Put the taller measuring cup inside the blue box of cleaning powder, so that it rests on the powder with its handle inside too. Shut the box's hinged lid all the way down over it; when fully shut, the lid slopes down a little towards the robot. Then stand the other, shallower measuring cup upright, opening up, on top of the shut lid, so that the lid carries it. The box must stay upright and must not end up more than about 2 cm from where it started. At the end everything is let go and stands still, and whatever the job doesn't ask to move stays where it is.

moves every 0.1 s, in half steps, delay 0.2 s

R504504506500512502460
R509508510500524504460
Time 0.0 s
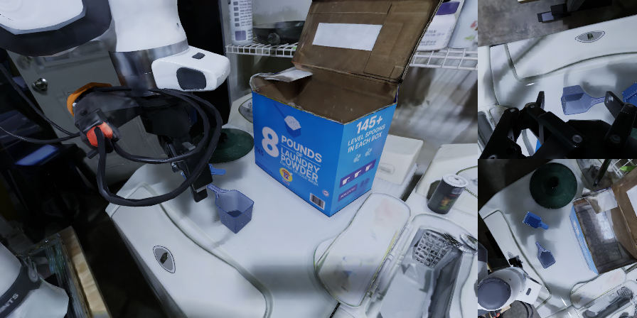C534 R475563326501600503445498583089e366463284

R513512515502538506460
R517514521502548506461
R523514523502552506471
R525516523502554508481
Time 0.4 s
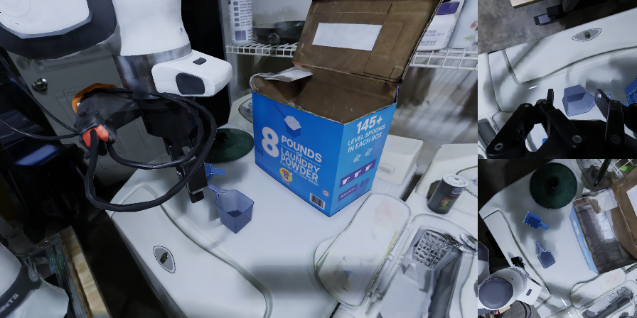C534 R475564327499600503455497589060e367463285

R527516523502556508490
R527516521500556508500
R527516521500556508500
R527516521500556508500
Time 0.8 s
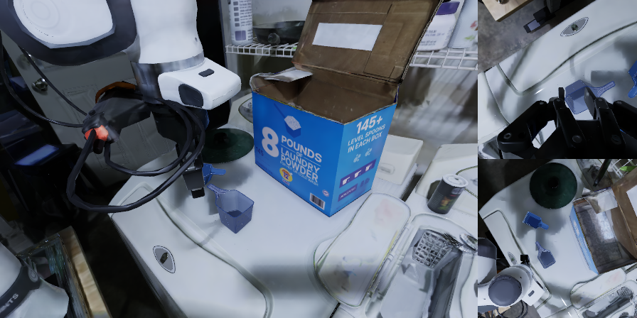C534 R477567330496600505479494598036e372461289

R527514523502556508500
R527514521502556508500
R527514521502556508500
R525516521502556508500
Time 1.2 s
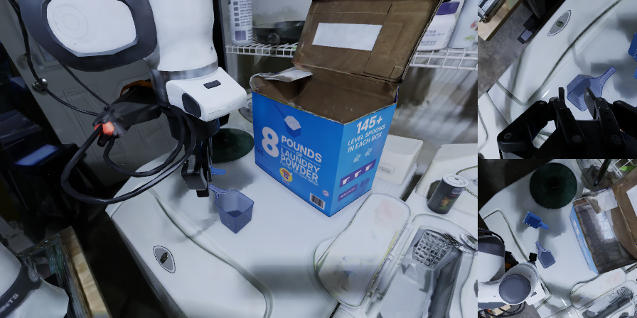C534 R480569333494600507506493600035e377460293

R525516523502556508500
R525516523502556508500
R521512517500540506500
R519510515500536504500
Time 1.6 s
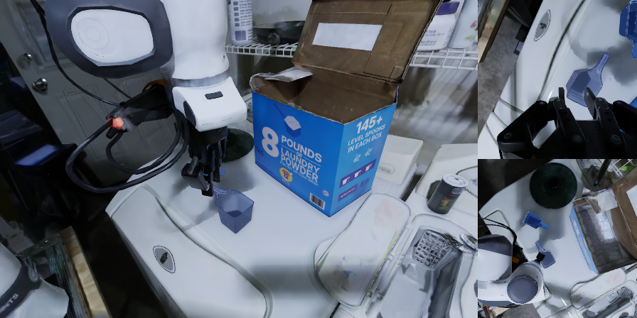C534 R482571336492599510533493594035e381460295

R519508513502536504500
R519508515502538504500
R519508513502538506500
R519510515502538506500
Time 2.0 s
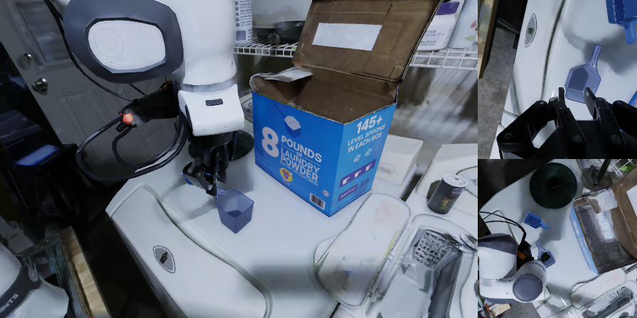C534 R484573338492599512549494587035e384459297

R517508513502532504500
R513506509502522502500
R510502507500514502500
R508500504502508502500
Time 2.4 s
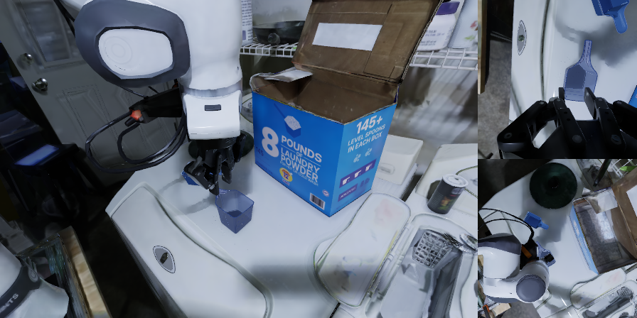C534 R486575340492599514562495578035e386459299

R506498504502506500500
R506498504
R504498502
R504500502
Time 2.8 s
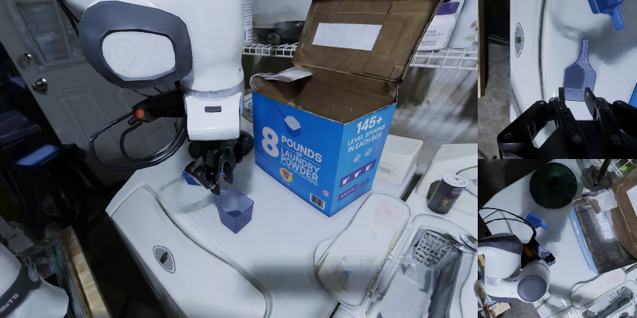C534 R486575340492599514565495576035e387459299

hold
hold
hold
hold
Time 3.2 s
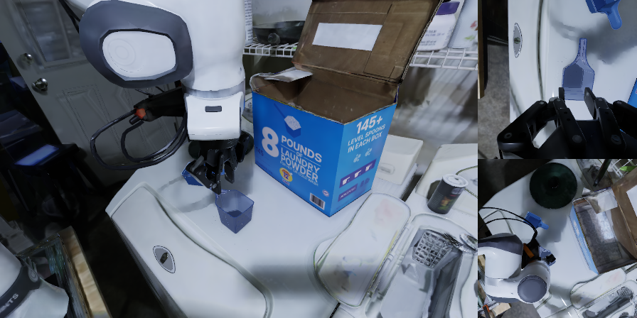C534 R487575340492599515566494575035e387459300

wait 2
R498518500
R496538498
R494560496
R490572497
R488570495
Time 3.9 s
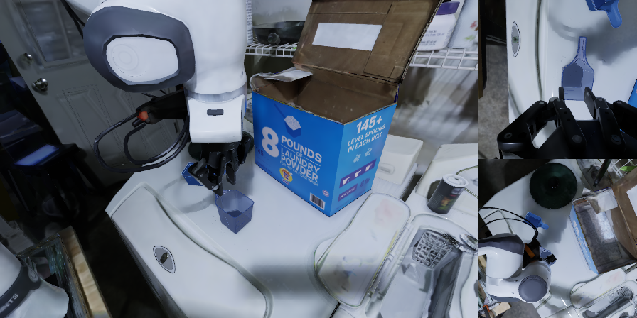C534 R487577340492599515567494574035e388459300

R488558497
R490542499
R490532499
R490526499502494500500
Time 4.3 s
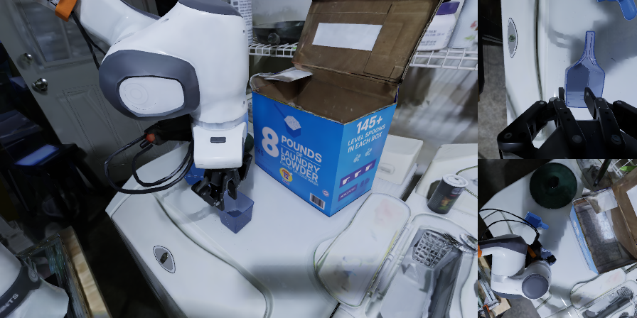C534 R487586340492599514568495573035e393460302

R488524499502494500500
R488524499502494500500
R490524499502494500500
R490524499502494498500
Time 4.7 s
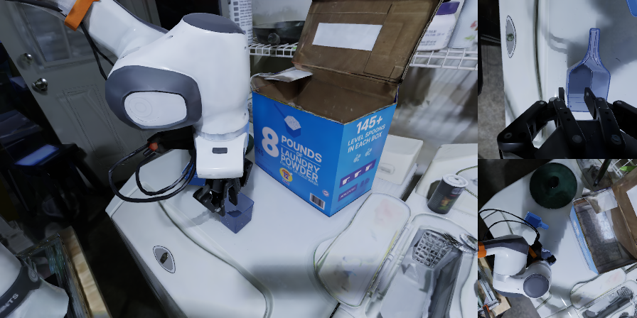C534 R487590340492599514568495573035e396460303

R490520499500494498500
R490514499500494498500
R488508501502494500500
R490504501502494500500
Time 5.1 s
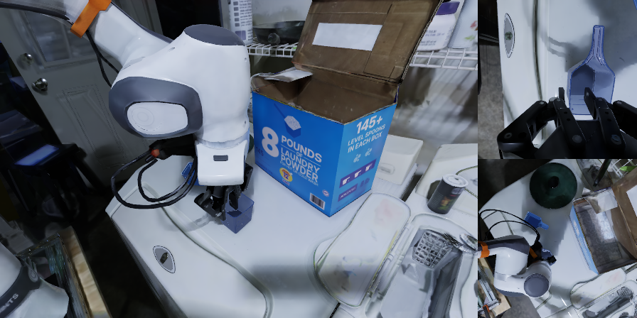C534 R487593339492599514568495573035e397460304

R490502501502494500500
R490502501
R492500500
R494498500
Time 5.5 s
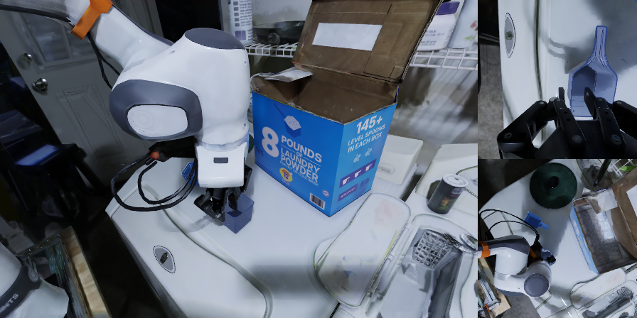C534 R486594339491599514567495574035e398460304

R496496500
R498496498
R500496498
R500496498
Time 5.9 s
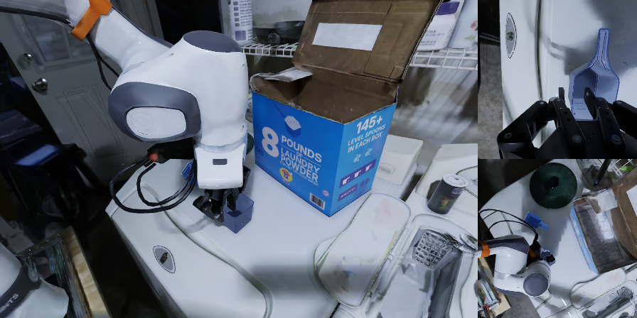C534 R486594340491599514566495575035e398460304

hold
hold
hold
hold
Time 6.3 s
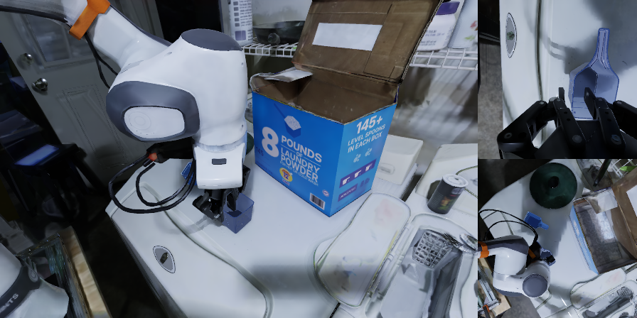C534 R486594339491599515566495575035e397460304

hold
R500500500500500500464
R500500500500500500464
R500500500500500500468
R500500500500500500478
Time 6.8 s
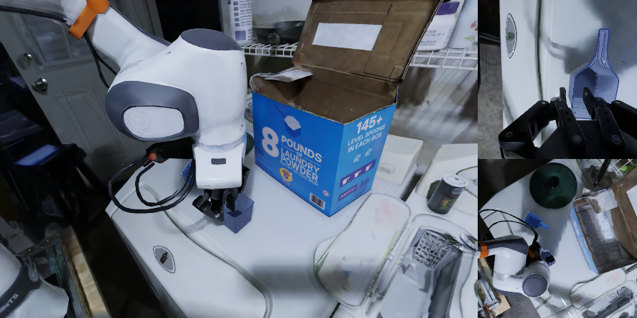C534 R485594339491599515566495575027e397460304

R500500500500500500488
hold
hold
hold
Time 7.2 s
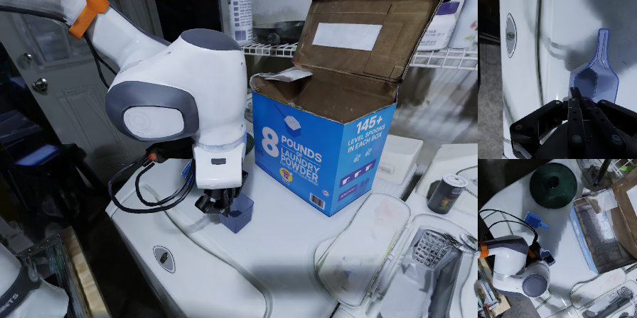C534 R485594339492599515566495575002e396460304

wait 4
R500486500
R500470500
R500442500
R498418500
R496392498498508502498
R498378494498518500498
R499378488496526500498
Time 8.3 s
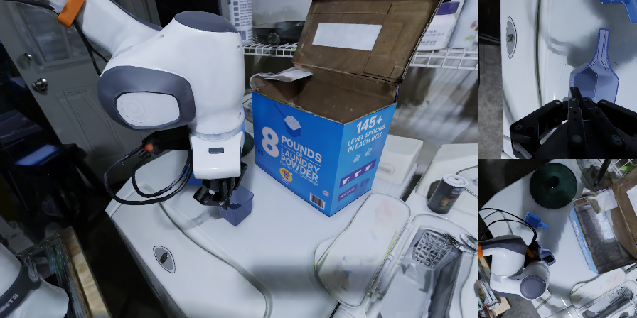C534 R486587341492598517566492575002e392460302

R499384484496530500498
R499420482494524500498
R499454480492516502498
R499482482490510503498
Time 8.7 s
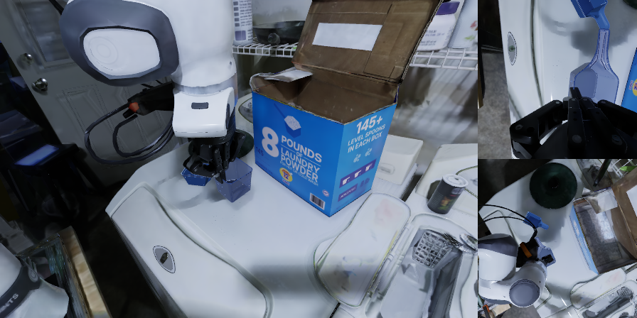C534 R486570342496598520573489568001e382459297

R501498482490506505498
R501502482490504505498
R501502484490504505498
R503500488492504502498
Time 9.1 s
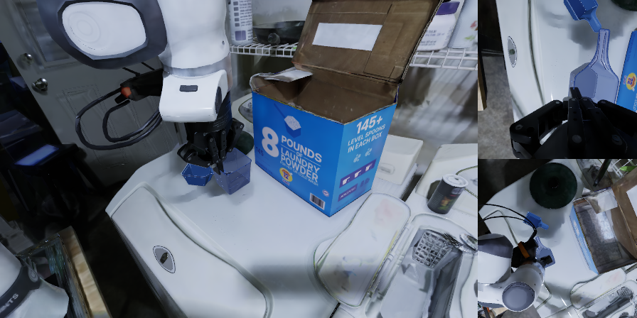C534 R485566341497598521575489565001e379460296

R506498494494502502498
R506498498
R506500500
R506502500
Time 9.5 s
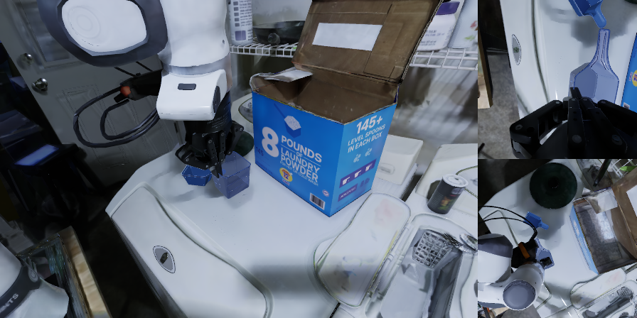C534 R485566339496598517577492564001e379460296

R502502500
hold
hold
hold
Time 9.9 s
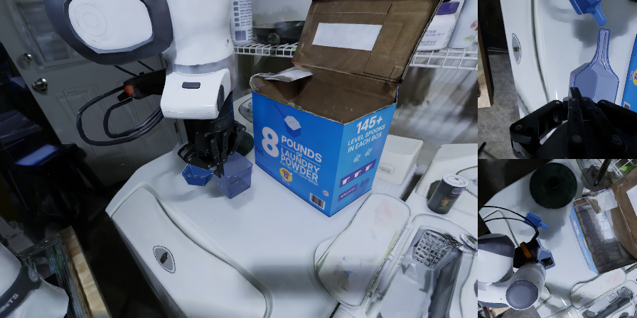C534 R486566339495598517577493564001e380460297

hold
R510478505
R521460511
R539424520
R556400527
R568380532
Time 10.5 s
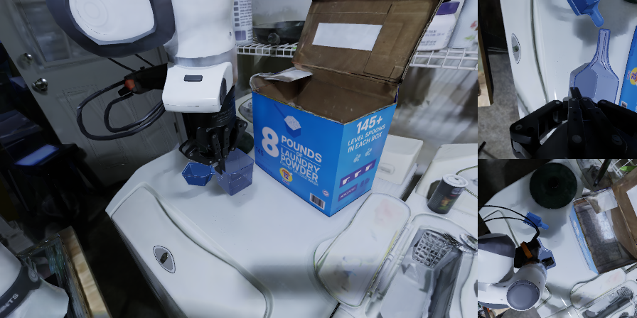C534 R487563340495598517576492564001e380459297

R576374536
R584374539
R588378541
R603392552
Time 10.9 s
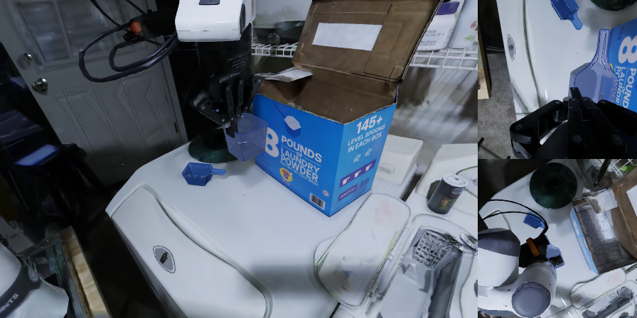C534 R495545344497598518576491564001e383459298

R616408564498502502498
R618440570498506502498
R614468572500506504498
R608488572500506504498
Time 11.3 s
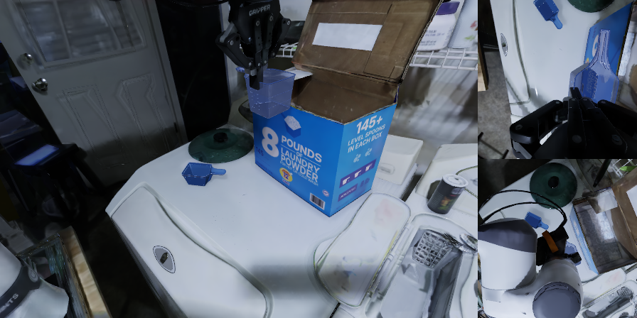C534 R508527349498599517577491563001e394460303

R581496558502506504498
R577500560504506502498
R578502564504506502498
R584502572506506502498
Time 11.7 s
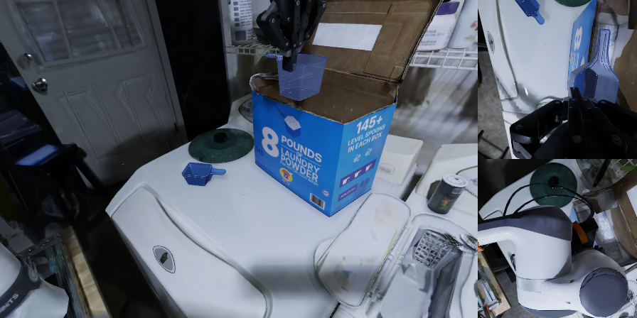C534 R522524355498599515579492561002e408463309

R569502562506504502498
R572516564506504502498
R574526564504506502498
R580532570504506502498
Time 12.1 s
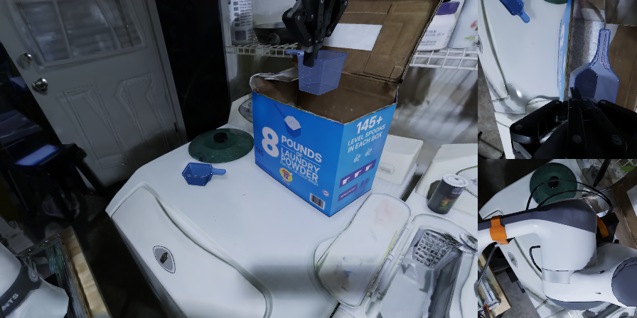C534 R532525361498599515580492559002e419468314

R563526561504506502498
R549546553504502504498
R534566544504502506498
R526582541502500506498
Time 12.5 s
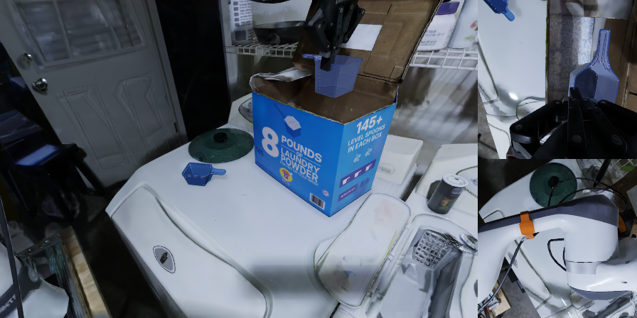C534 R541529367498599515582493557002e428475319

R520566535
R518570535
R518574533506500498498
R516586533506500498498
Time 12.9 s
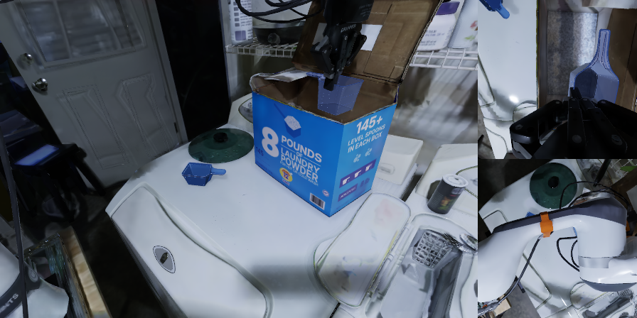C534 R544540369494599513582497557002e434479321

R510574530506500498498
R508580528506500498498
R505586526508500498498
R503594526508500496498
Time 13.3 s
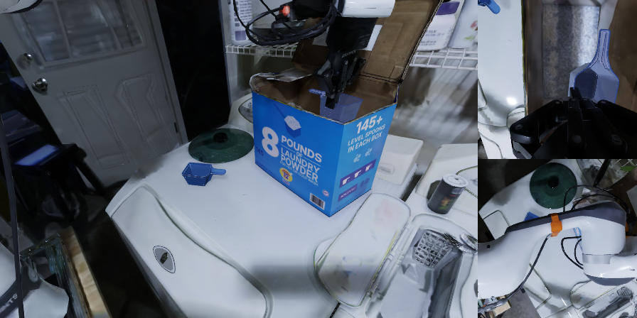C534 R547551370494599513583498556002e436482323

R501578524508498496498
R497578522506496496498
R495572522508496498498
R495568520508496496498
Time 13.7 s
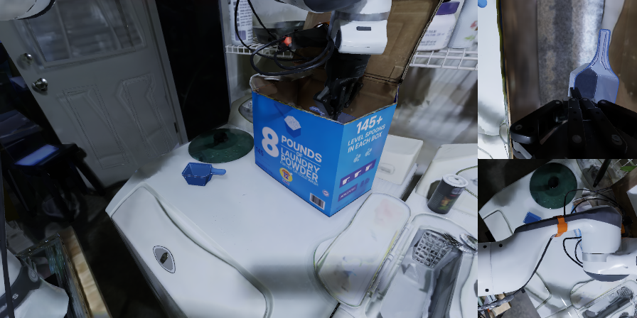C534 R548563371494599513583498555001e438484324

R497564518508496496498
R497554518506496496498
R497544518506498496498
R497536520508498496498
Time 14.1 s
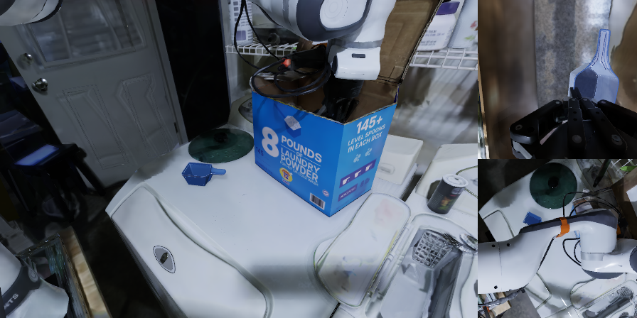C534 R548572371494599513583498555001e439485324

R497530520508498496498
R497528518508496496498
R497528518506496496498
R497528518506496496498
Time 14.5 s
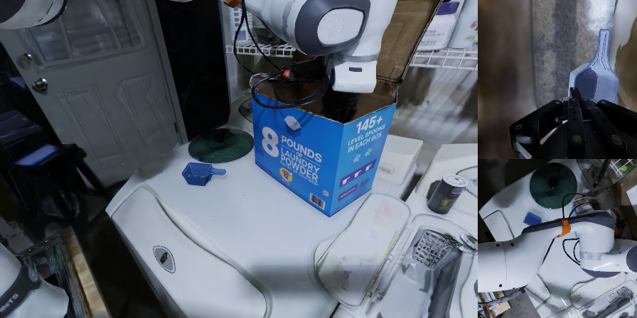C534 R548577371494599513583498555001e439486325

R499528518506496496498
R499522518506496496498
R499516516506498496498
R499510516506498496498
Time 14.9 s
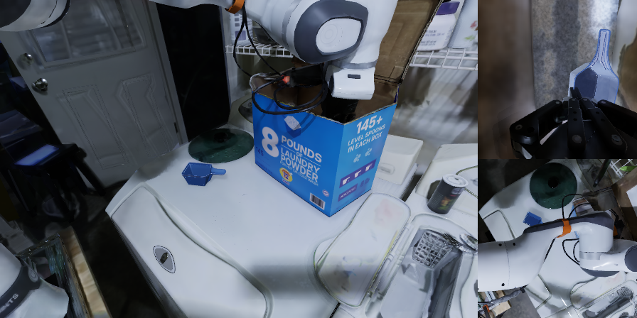C534 R547579372494599513583498555001e440486325

R497508516508498496498
R497508516508498496498
R497508516506498496498
R495506512
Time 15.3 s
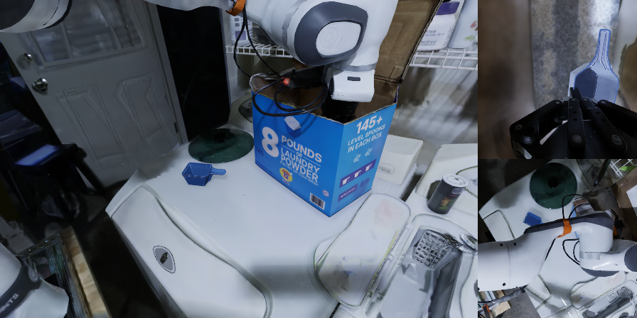C534 R548580372494599514583497555001e440486325

R494502506
R496498502
R496498496
R496498494
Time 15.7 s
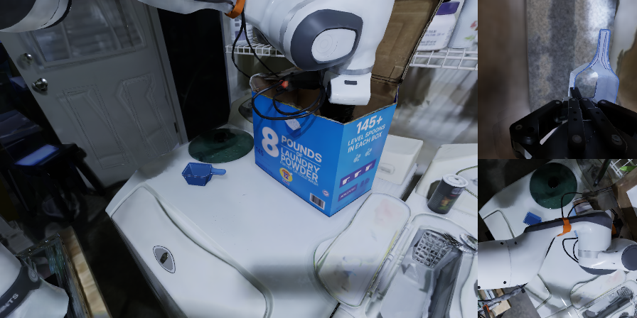C534 R548581374495599516583495556001e440486326

R498498496
hold
hold
hold
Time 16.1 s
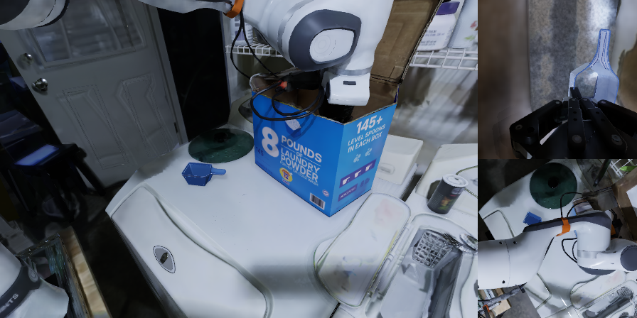C534 R547581374496599516583495556001e439486326

hold
R502498500500500500518
R502498500500500500518
R502498500500500500516
R500500500500500500506
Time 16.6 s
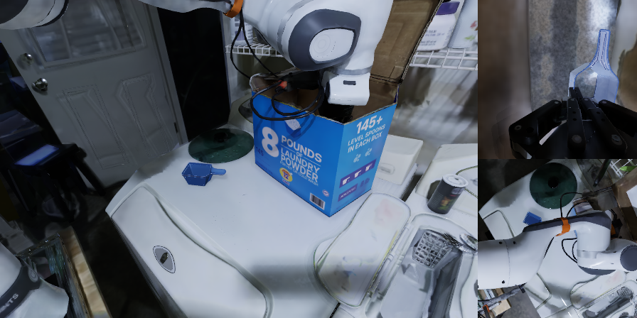C534 R547581374496599516583495556009e439486326

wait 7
R500478500
R500456500
R500414500
R498378498
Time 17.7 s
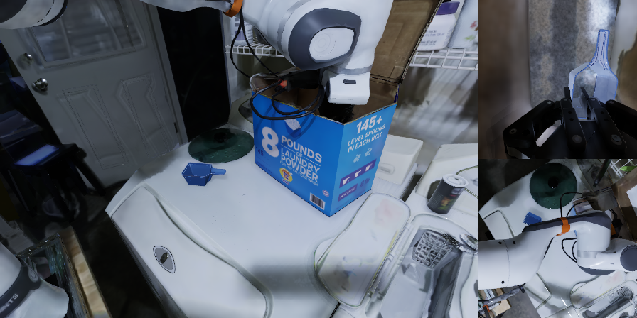C534 R547580374496599516583494556020e439485325

R492352494
R489340491
R485352489
R485368489
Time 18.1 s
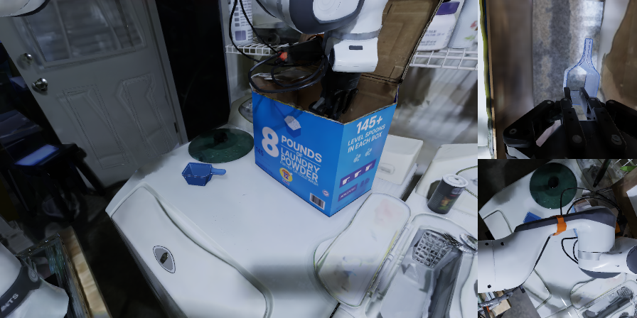C534 R547564374497598518582493557020e436482324

R490396495492490494500
R496416498489476485500
R498428504487464477500
R498432506487458475500
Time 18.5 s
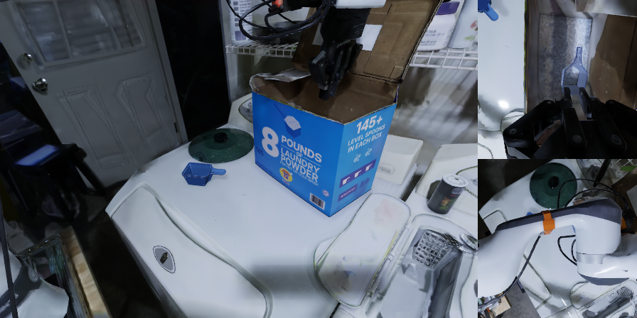C534 R545543374498598518580490559020e432478322

R500430508486456471500
R503432510488456469500
R503436510488456469500
R501440510488456469500
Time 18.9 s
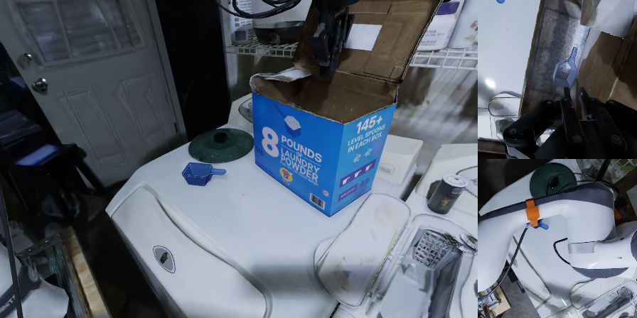C534 R545532376507599514565484575020e427475322

R503440512488454469500
R503440514488454469500
R507440516488454469500
R509440516488454467500
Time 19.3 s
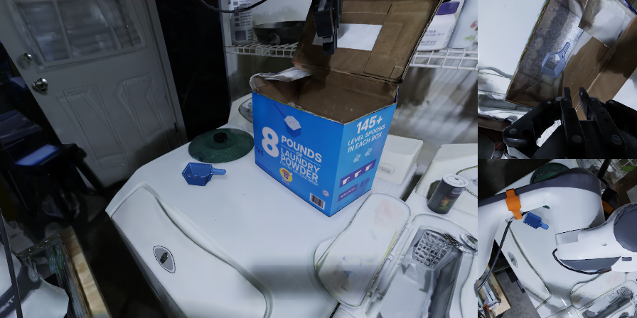C534 R545522379519597514543479588020e422471321

R513438519488456467500
R513438521488456467500
R517438523486454469500
R519436525486454467500
